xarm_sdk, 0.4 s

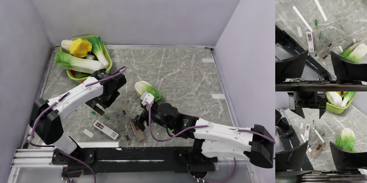R 161 -8 189, 51 79 -34, 84 -54 0, 85. L 211 149 160, 19 30 -94, 83 -56 -1, 86. Camera -191 19 969, 51 -3 -86, -1 -100 3
right.set_servo_cartesian([160.9, -7.9, 188.8, -179.5, -69.8, 56.6])
right.set_gripper_position(843)
left.set_servo_cartesian([210.9, 148.6, 159.7, -179.4, -20.7, 55.9])
left.set_gripper_position(846)

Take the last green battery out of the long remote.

finish()
